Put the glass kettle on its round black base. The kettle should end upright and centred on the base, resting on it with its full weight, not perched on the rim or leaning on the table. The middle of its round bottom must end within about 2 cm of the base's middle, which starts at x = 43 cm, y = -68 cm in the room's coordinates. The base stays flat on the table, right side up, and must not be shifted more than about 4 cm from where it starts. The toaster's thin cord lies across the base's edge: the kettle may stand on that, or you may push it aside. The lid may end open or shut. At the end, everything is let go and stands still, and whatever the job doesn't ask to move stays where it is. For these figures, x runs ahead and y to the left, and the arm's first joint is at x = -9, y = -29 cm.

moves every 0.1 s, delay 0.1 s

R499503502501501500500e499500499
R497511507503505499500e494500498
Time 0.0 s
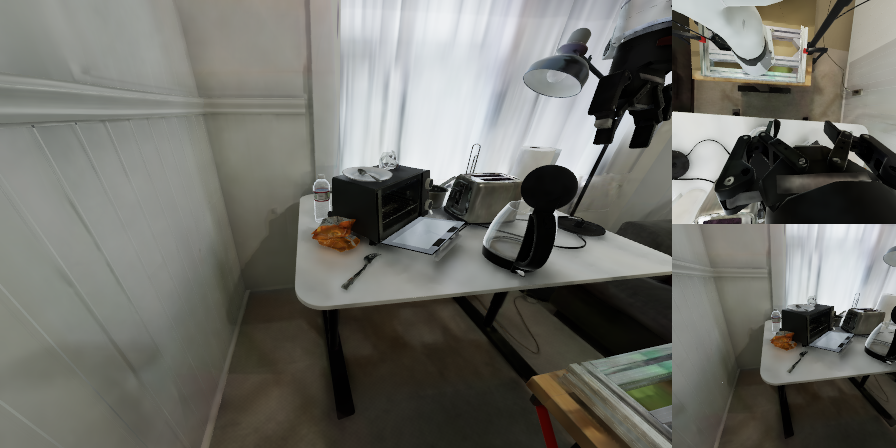C528 R622520350497597474403491477085e678444261

R494523515506510498500e488501496
R493537522510516496500e480501493
R495548529512522495500e472502491
R501555533515526494500e467503490
R508558535516529494500e465504489
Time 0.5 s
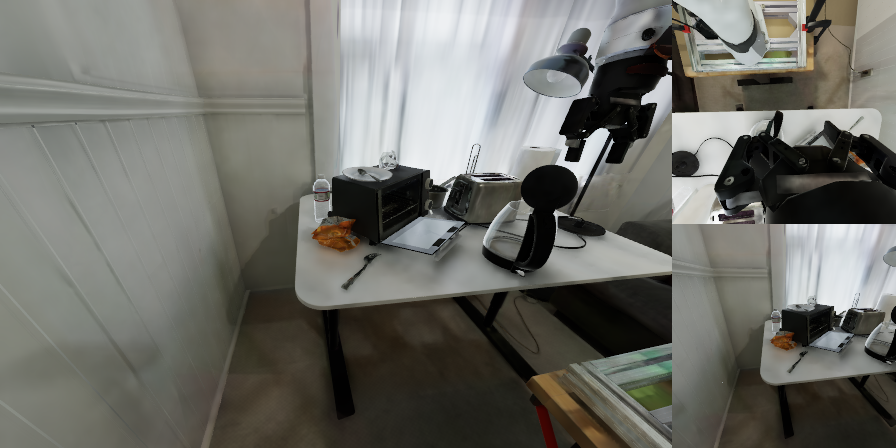C528 R620530357497599485401495490085e673444260

R516556534517529495500e464505489
R522551531516528495500e466506490
R525543527515526496500e469507491
R525533522513522496500e474506492
R519522515510516497500e480506493
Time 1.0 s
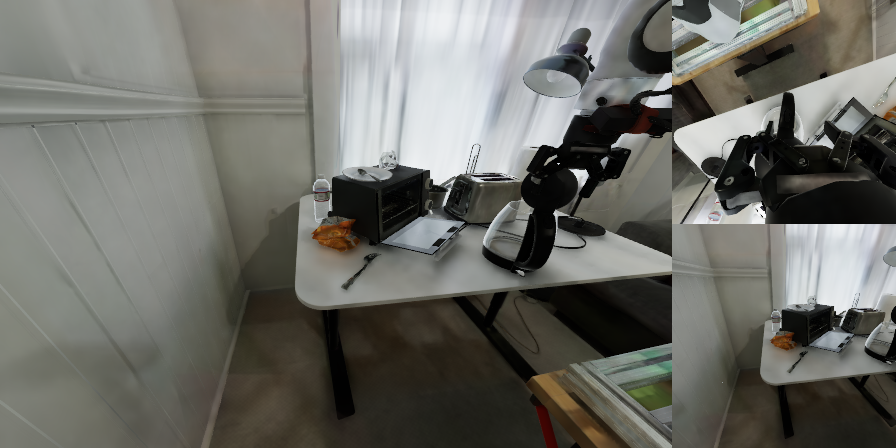C528 R625550369502600505402501522085e663445259

R512511509506510499500e487505494
R506504505504506500500
R503499503502504500500
R502498502502503500500
R502498502501503500500
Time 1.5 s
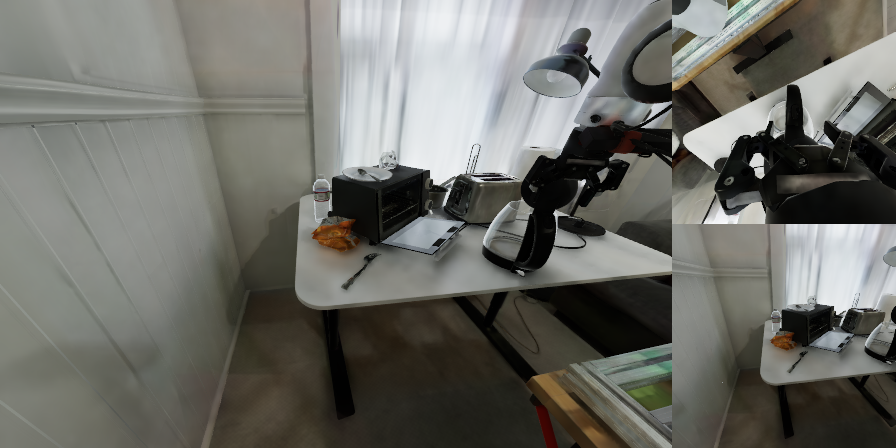C528 R629554372504599510405501531085e659445258

R502498502
R502498501
R502498501
R501498500
hold
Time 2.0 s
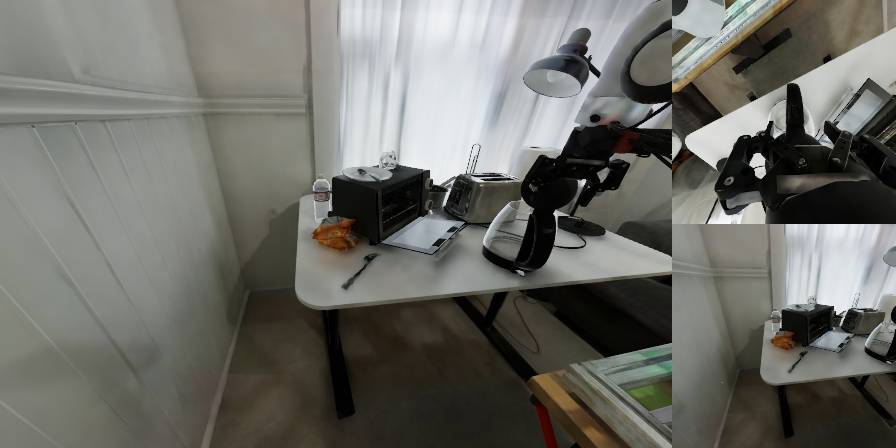C528 R629554373504599511406500533085e658446258

hold
hold
R500501498
R500501498
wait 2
R501506501e499496506
R503521508500499499500e494487524
R505540515e488477548
R505557519e484469573
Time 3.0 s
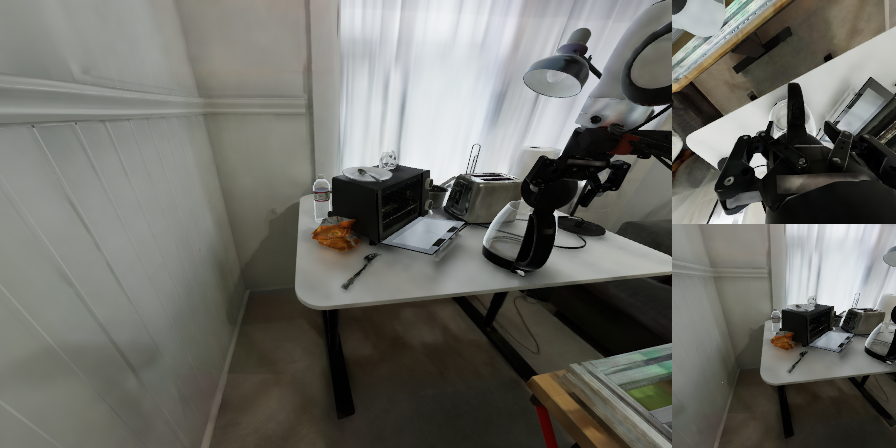C528 R630555373505599512406500534085e658446257

R503564517e485467586
R498556512497498502500e489472581
R494538508497498503500e495480562
R492521506498498503500
R493509506499498502500
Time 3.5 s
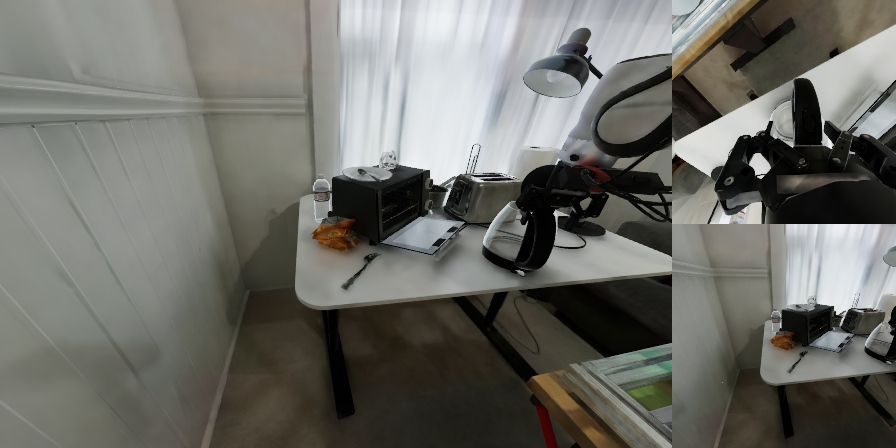C528 R633573377506599512406502534085e653438277

R493503506
R494500507
R495501506
R496501505
R497502503
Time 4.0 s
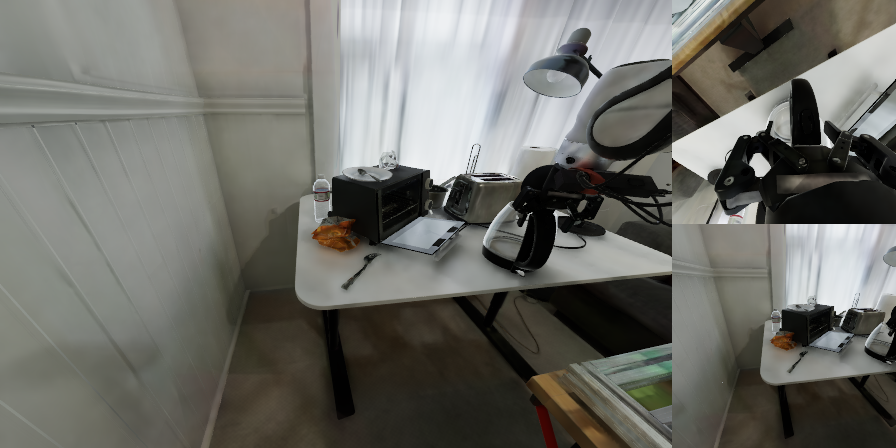C528 R632574377505599512406501534085e653437280

R499502502
hold
hold
hold
hold
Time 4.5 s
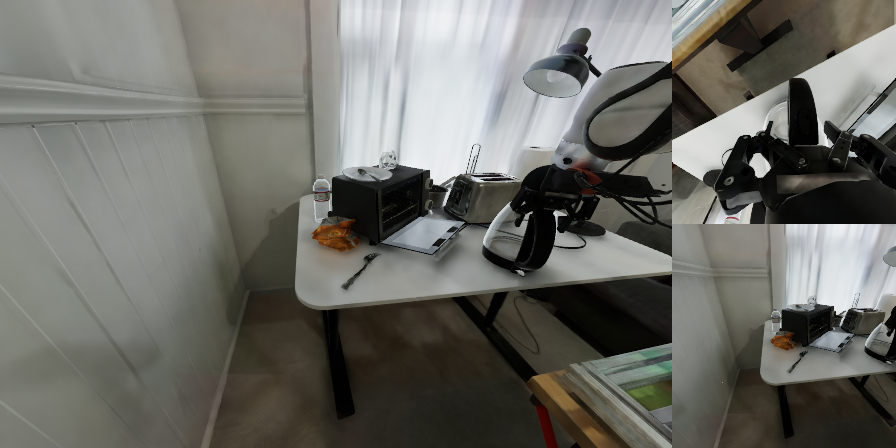C528 R631574378504599511405500533085e653436283

hold
R501500500500500500460
R501500500500500500460
R501500500500500500460
R501500500500500500460
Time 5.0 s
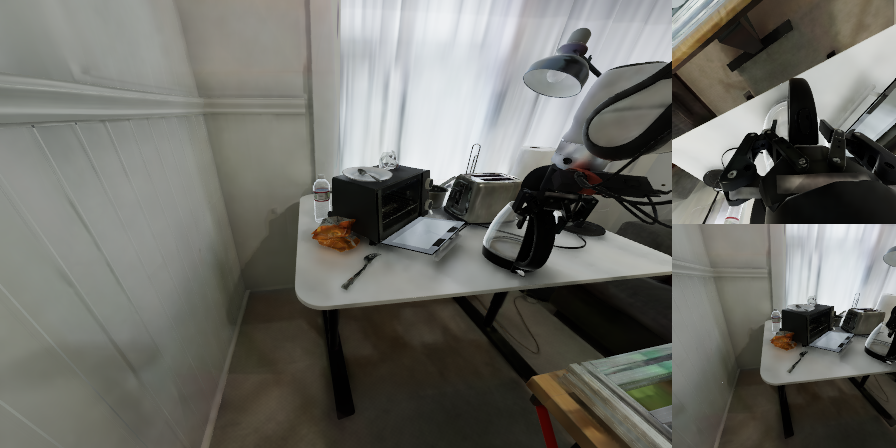C528 R631574378504599511405500533067e653436283

R501500500500500500460
R501500500500500500460
R501500500500500500460
R501500500500500500461
R501500500500500500461
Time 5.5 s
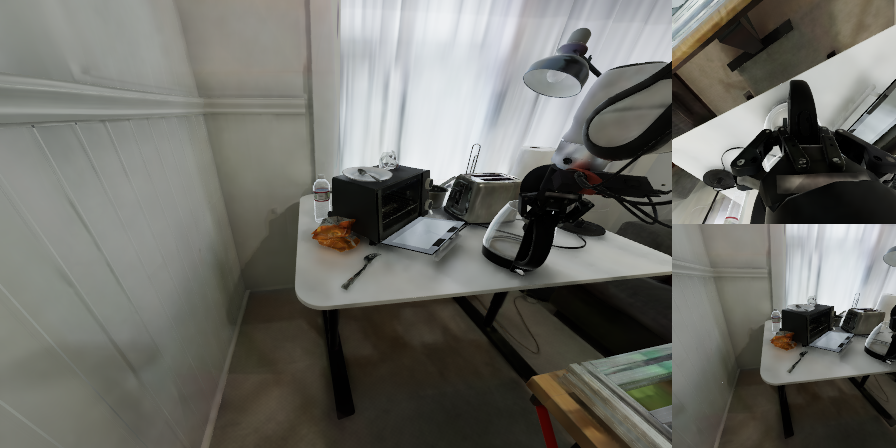C528 R631574378504599511405500532039e653436283

R501500500500500500461
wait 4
R500490499
R500480499
R500462499
R498445500
R495447502
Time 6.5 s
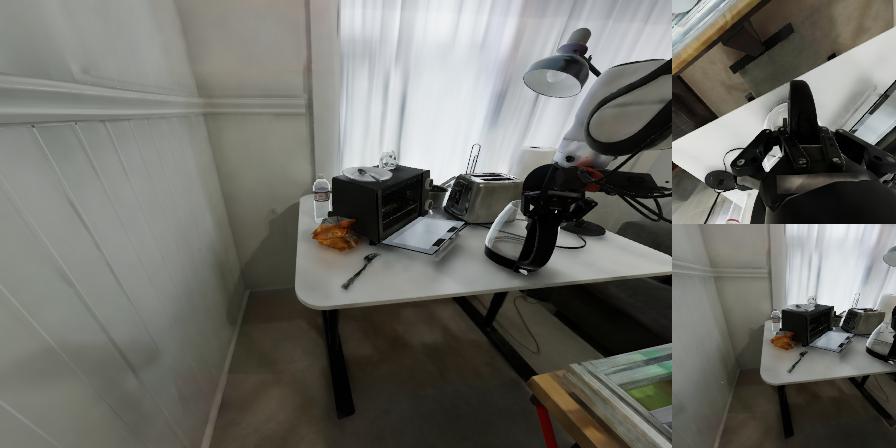C528 R633573377504600508406501533039e653437281

R493454506506499500490
R492464508507499500490
R492472507506499500490
R492476507505499500490
R492478507505499500490
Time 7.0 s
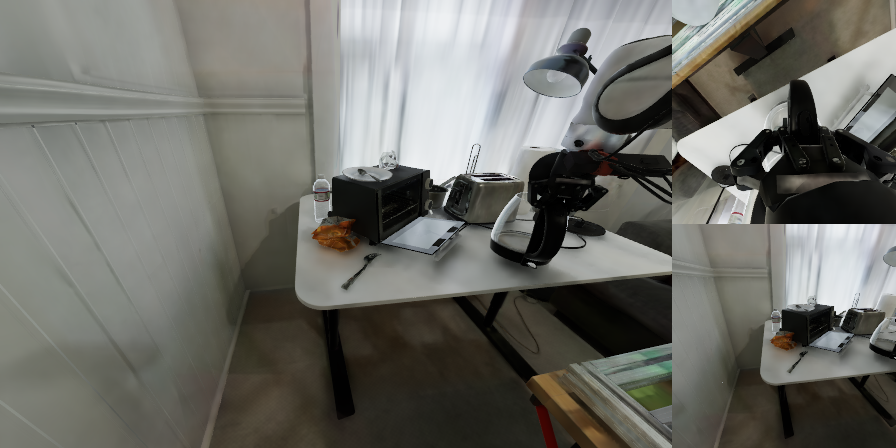C528 R633566376505600507406502533039e654439273

R492478507505499500490
R494481507505500500490
R496487506504500500490
R499493503
hold
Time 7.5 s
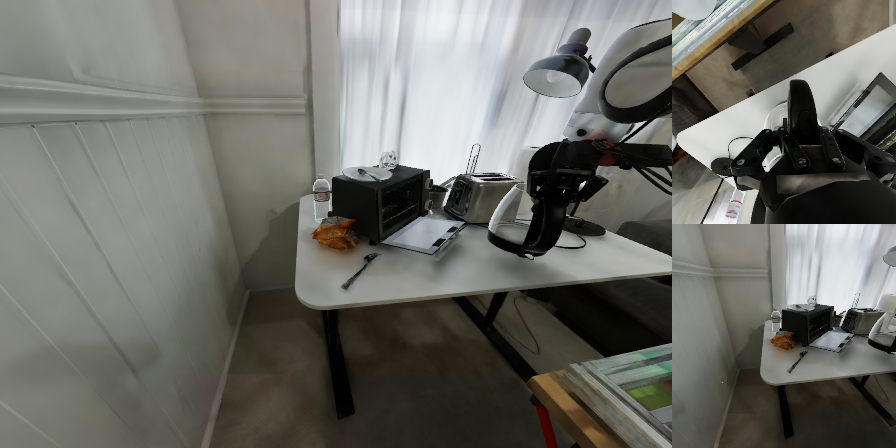C528 R631560378505599512405501531039e655441268

R501503500
R500504499
R500504500
R500504500
R500504500
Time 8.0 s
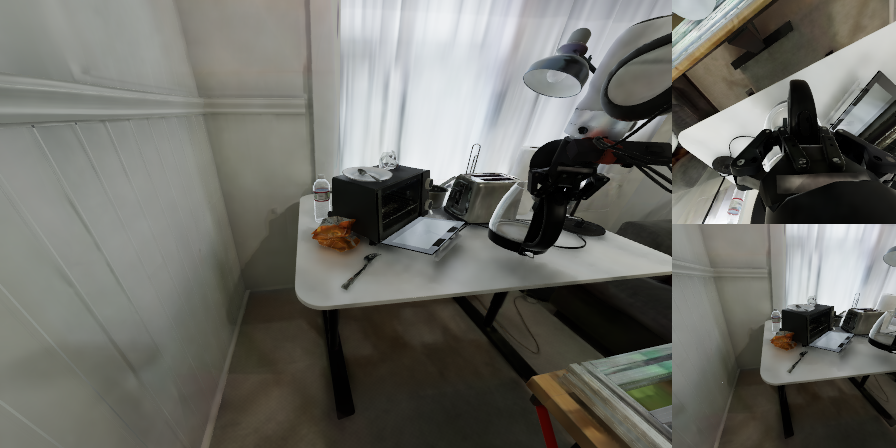C528 R631559378505599512405501532039e655442266

R500504501
R499503501
R499502502
R499500503
R499499503
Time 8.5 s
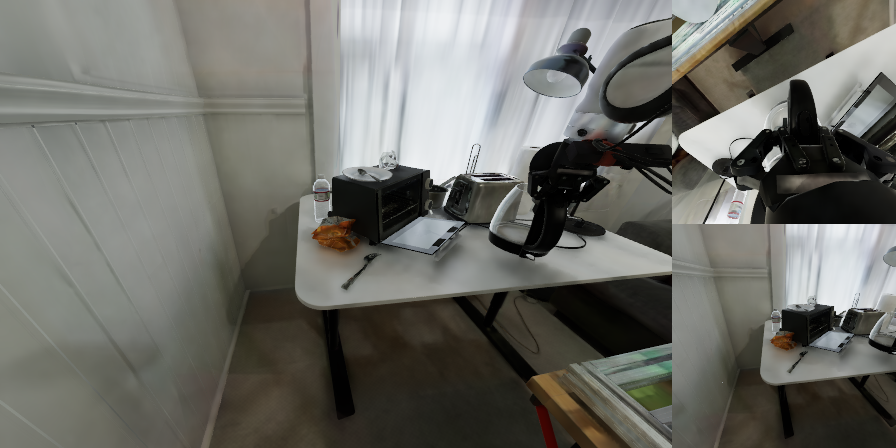C528 R631561377505599511405501532039e655441267

R499499503
R500499502
hold
hold
hold
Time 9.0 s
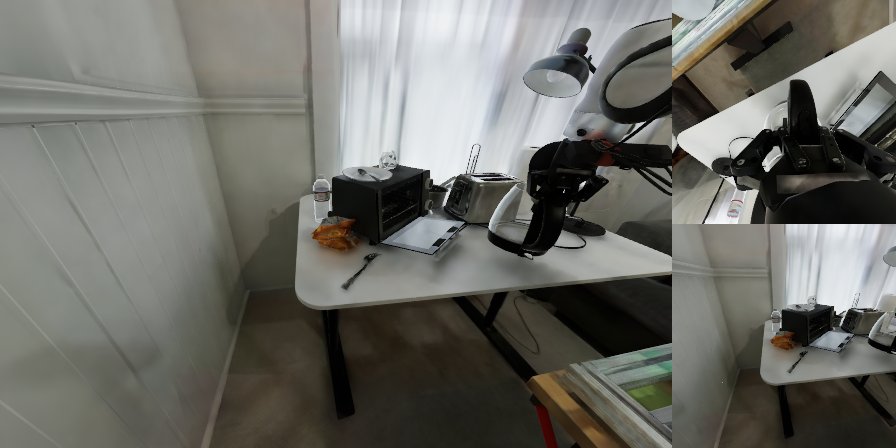C528 R631560378505599512405500532039e655441268

hold
R511498506
R522497511
R535496517
R544495521
R543496521
R543496521
R542495522
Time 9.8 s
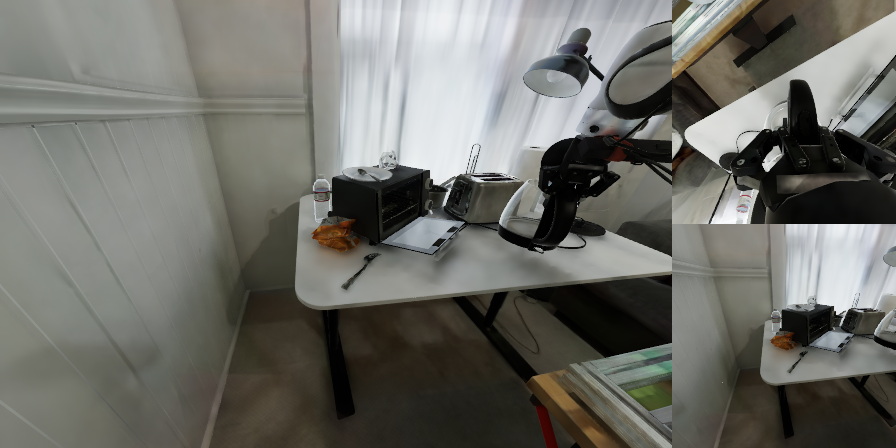C528 R643559383505599513406500534039e654440270

R542494523
R533495519
R533496520
R535496521499497501490
R539496523500497501490
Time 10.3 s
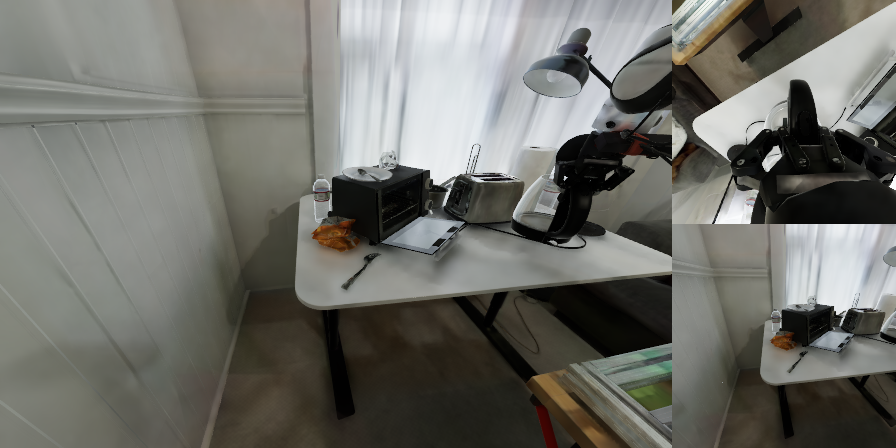C528 R657557390505599513406500535039e653438276

R533497519500497500490
R534497520499497500490
R535497520499497500490
R540497522499497500490
R533498519499497500490
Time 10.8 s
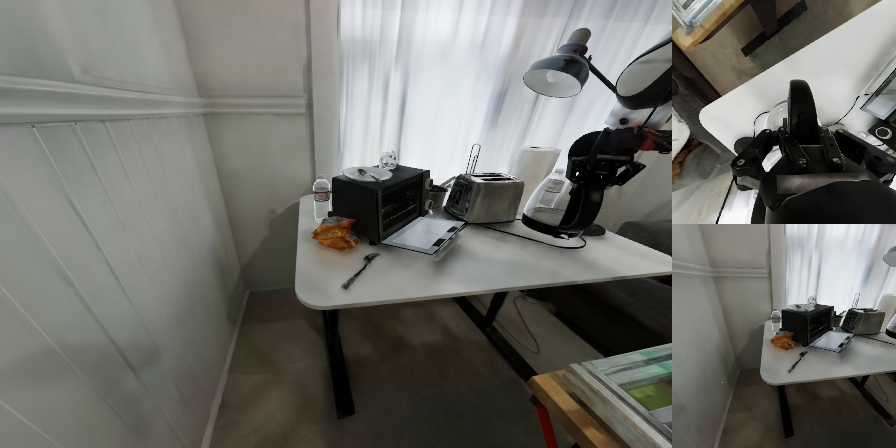C528 R671556396505599513406500535039e655436284

R535499520499497500490
R535499521499496501490
R539499523500496501490
R532499520500496500490
R535500521500497500490
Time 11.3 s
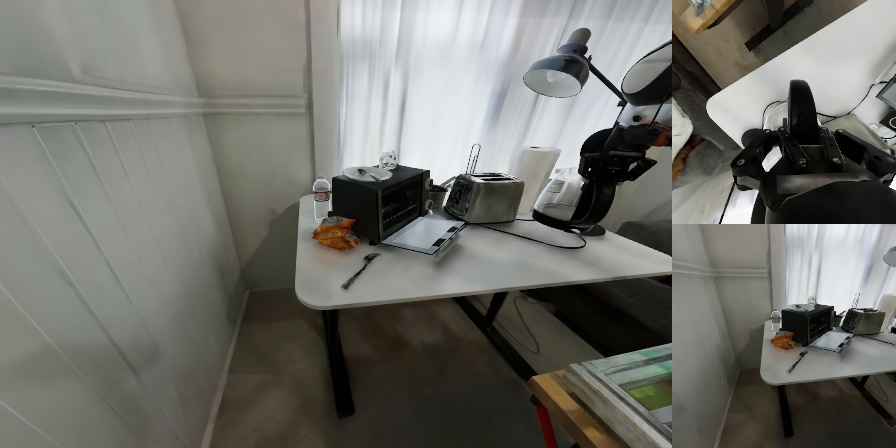C528 R685555403505599513406500535039e658434292

R536501521499497500490
R539501522499496500490
R532502519499496500490
R534503520499496501490
R535503521499497501490
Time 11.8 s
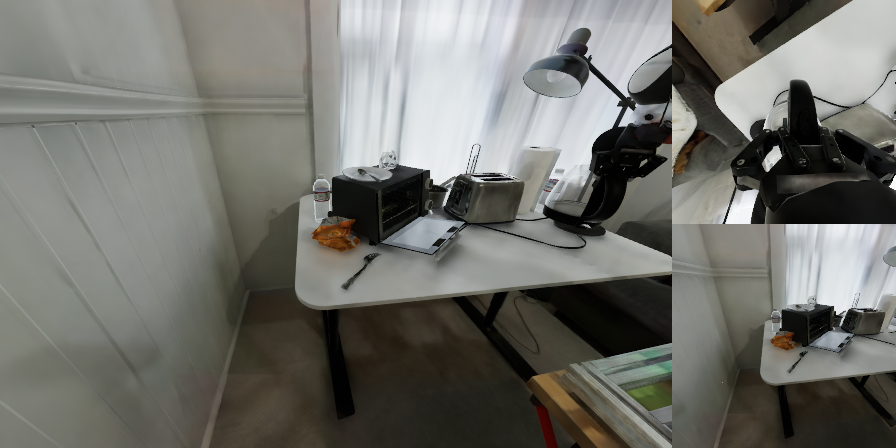C528 R698554409505599514406500535039e663434301

R539503523499497500490
R532503519499497500490
R533505519499496500490
R534507520499496501490
R538507521499496501490
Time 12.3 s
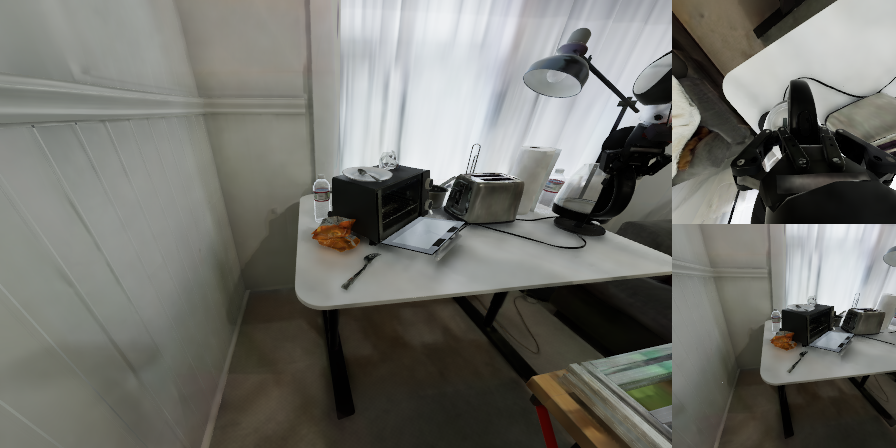C528 R712554415505599514406500535039e669434310

R530507518499496501490
R531512519499496501490
R529516519499496501490
R528518519499496501490
R523516516499497501490
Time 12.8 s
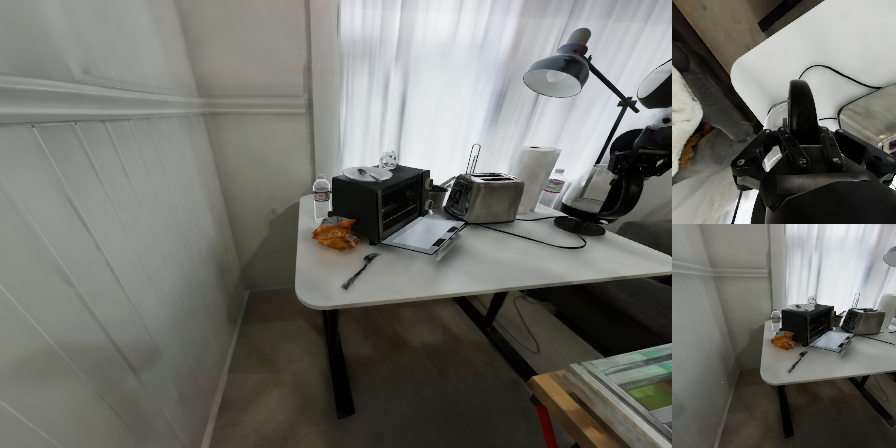C528 R725557420505599514406500535039e675436319

R515520513499497501490
R507521510499497501490
R502521508500496501490
R499520506500496501490
R499517504500496501490
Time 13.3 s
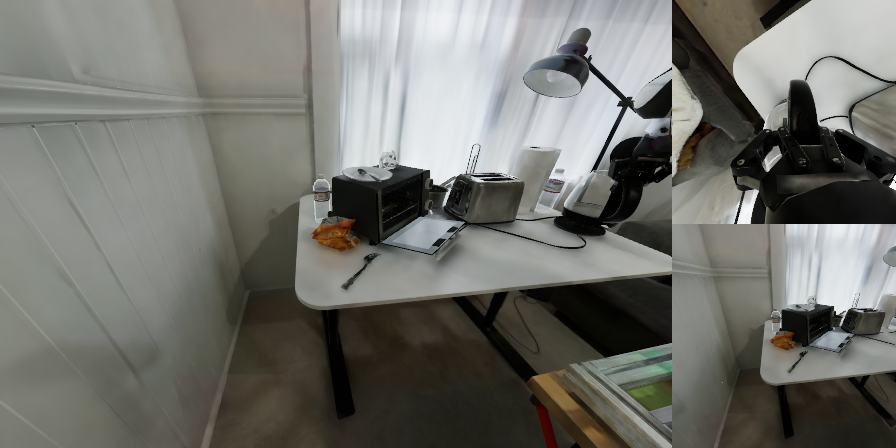C528 R732563424505599513406500535039e680439326

R498513503500497501490
R497511503500497501490
R496511503500497501490
R495512502500497501490
R495513502500497501490
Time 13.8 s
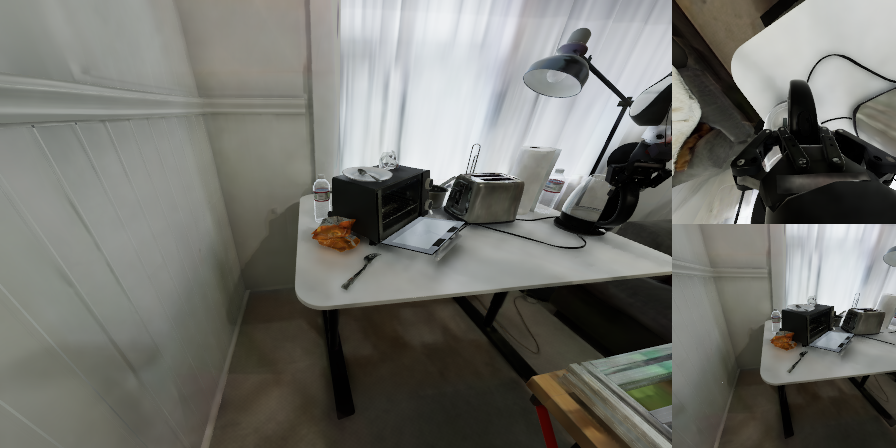C528 R733567424505599513406500535039e682440328

R495510501500497501490
R495508501500497501490
R494505501500497501490
R494504501500497501490
R494503501500497501490
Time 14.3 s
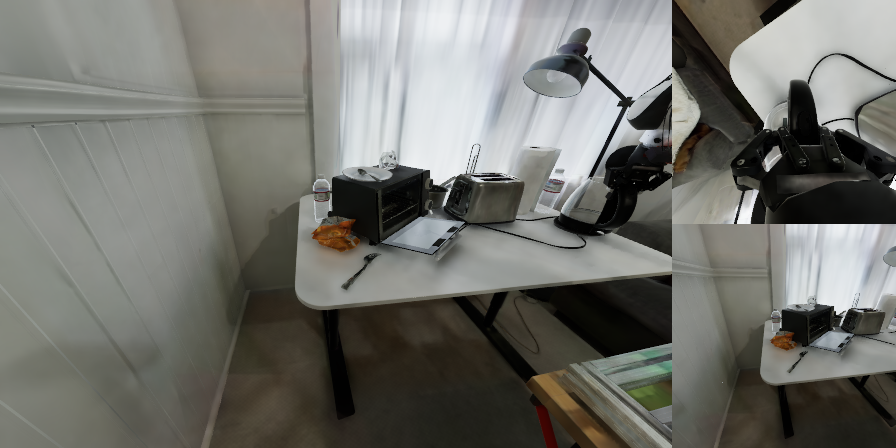C528 R733569425505599513406500535039e682441330

R494503501500497501490
R494503501500497501490
R494503501
R495502501
R496501501
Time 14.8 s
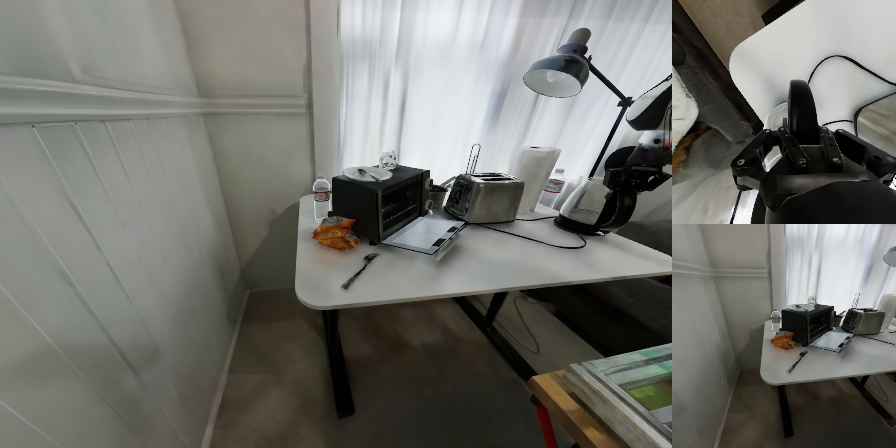C528 R732569425505599513405500532039e682441330

R497500500
hold
hold
hold
hold
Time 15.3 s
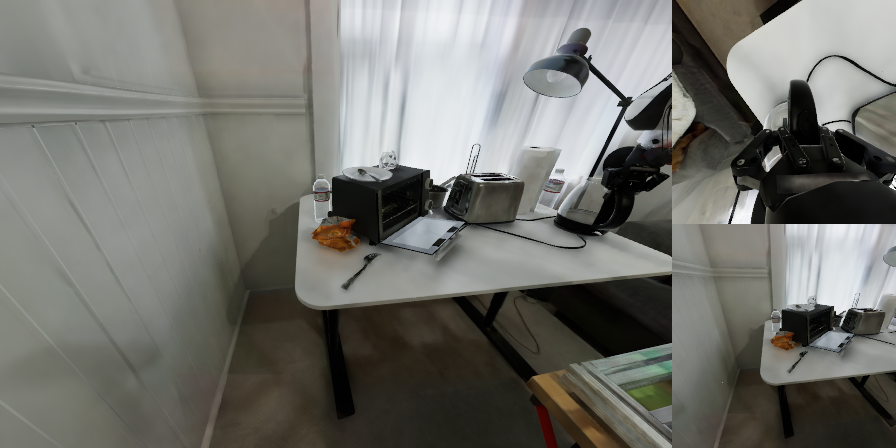C528 R732570425504599514405499532039e682441330

R500500499500500500540
R500500499500500500540
R500500499500500500540
R498505495498500501538
R496511492497500502529
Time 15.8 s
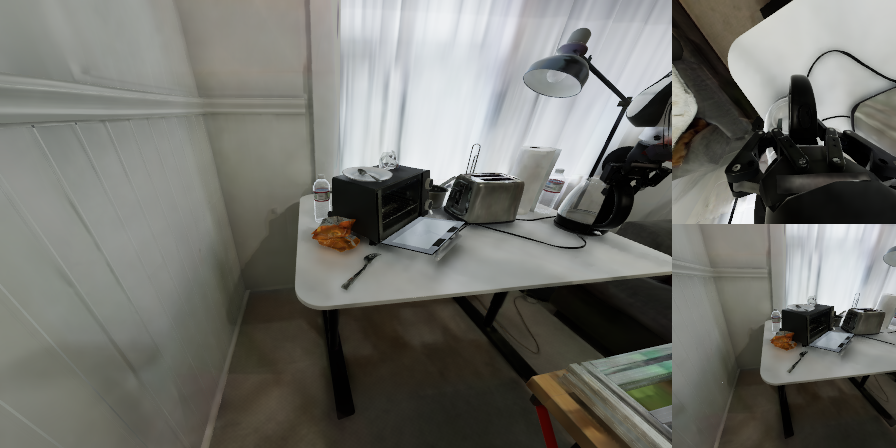C528 R733566427505599516405500532060e682441329

R496514491496500502520
R496513492496500502511
R497511494497500501500
R499508496
R500504498
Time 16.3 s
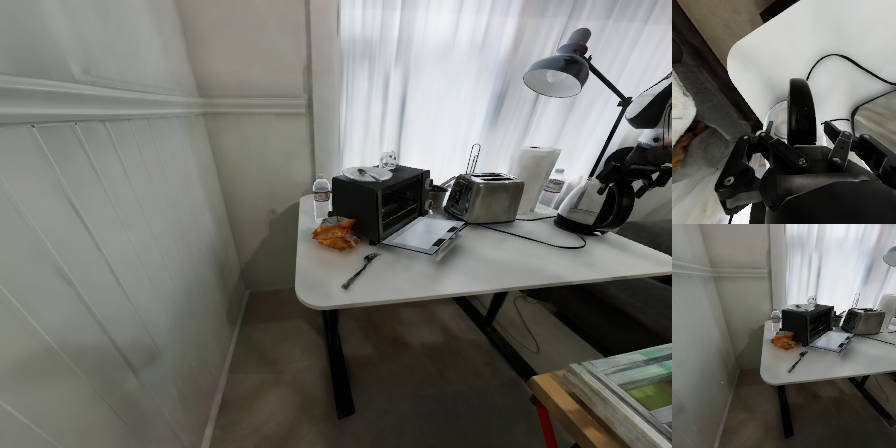C528 R732569425504599514405499532085e682441329

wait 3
R501498500
hold
R500489497
R499479494
R497460489
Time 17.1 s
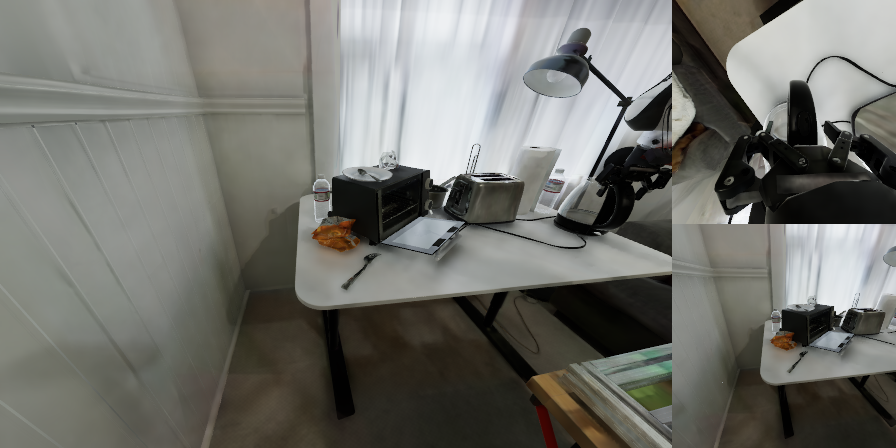C528 R731570425504599513405499532085e682441329

R496444484
R495430479
R494423476
R495443480
R497466485
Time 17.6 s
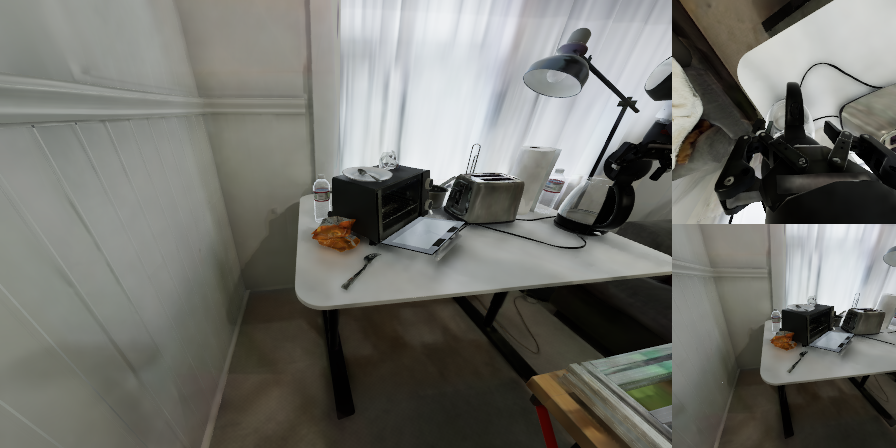C528 R730553421503599513405499532085e676437320

R499488490
R500501493
R501505494
R501503496
R501501498
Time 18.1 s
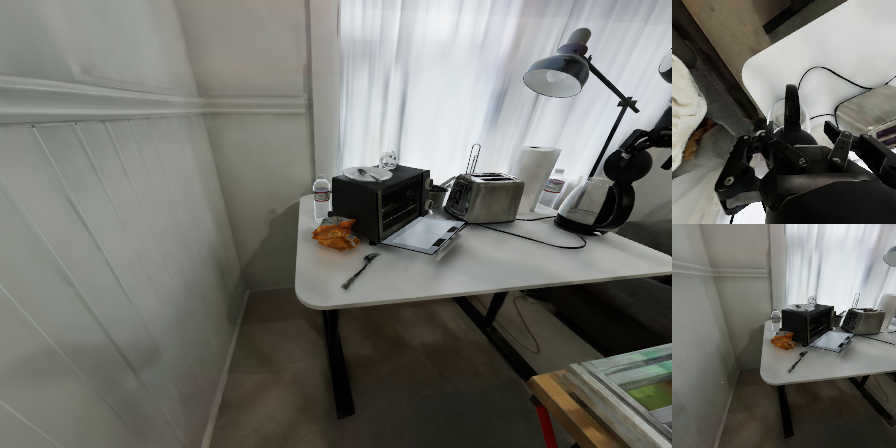C528 R729544418504599513405499532085e673435313

hold
hold
hold
hold
hold
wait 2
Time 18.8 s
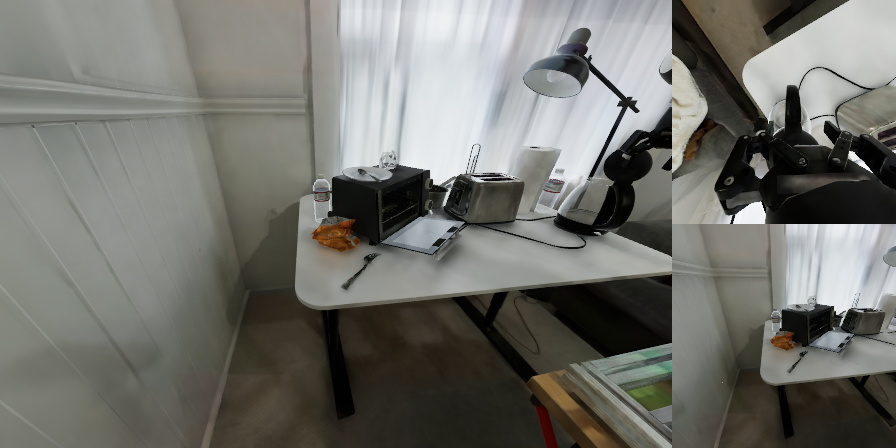C528 R729544418504599513405500532085e673435313

hold
hold
hold
hold
hold
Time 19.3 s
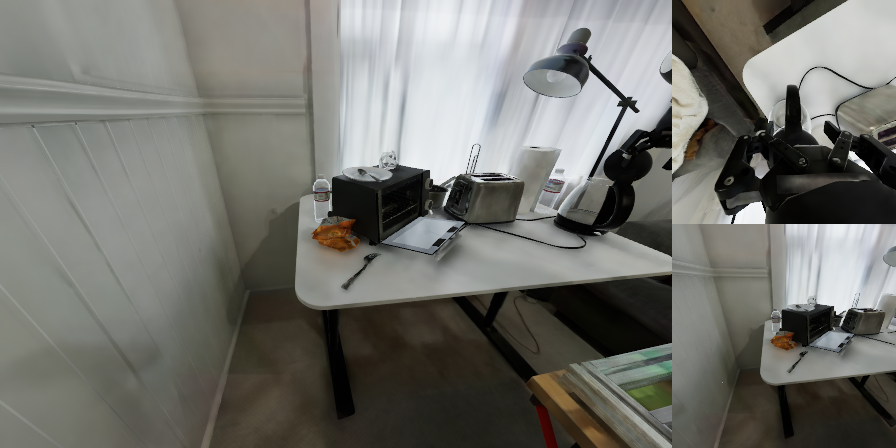C528 R729544418504599513405500532085e672435313

hold
hold
hold
hold
hold
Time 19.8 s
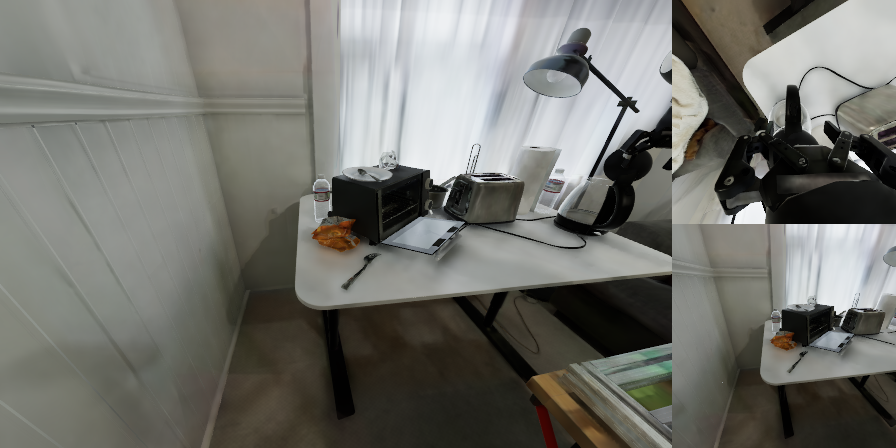C528 R729544418504599513405500532085e672435313

done
